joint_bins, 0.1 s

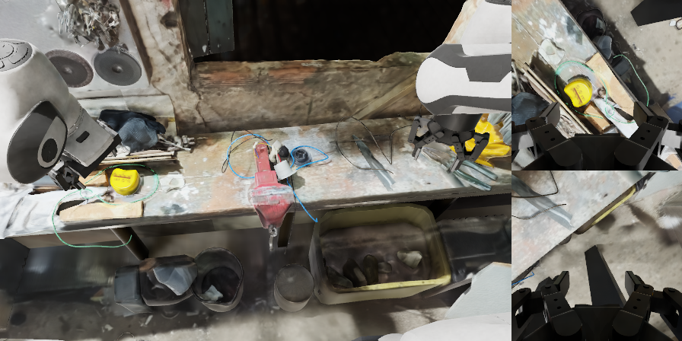R joints 3 -14 -16 -144 -10 121 -17, 386 -410 213, -17 -5 -98, -54 -83 14, 66. L joints -4 -27 5 -160 10 140 73, 391 319 219, 14 7 -99, -82 57 -7, 85. Camera -6 0 799, 54 -3 -84, -5 -100 0

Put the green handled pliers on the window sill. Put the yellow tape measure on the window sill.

128 135 126 131 125 131 114 183 127 134 130 128 131 136 136 255
